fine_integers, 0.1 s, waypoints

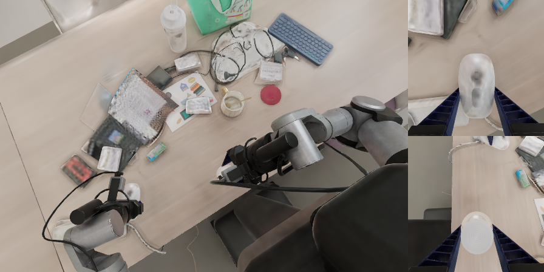R 221 39 166, 2 57 -82, 100 -4 0, 55. L 317 380 68, 17 -11 -98, -54 -84 0, 62. Camera 248 114 928, 15 -10 -98, -53 -85 0
22058,3920,16606,-19124,-18434,-5941,5513,31725,37998,6808,29458,-8559,3071,6171

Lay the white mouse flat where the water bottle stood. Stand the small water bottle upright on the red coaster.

24510,-978,16738,-20455,-17253,-6412,4917,30413,32962,6737,29438,-8564,3017,5509
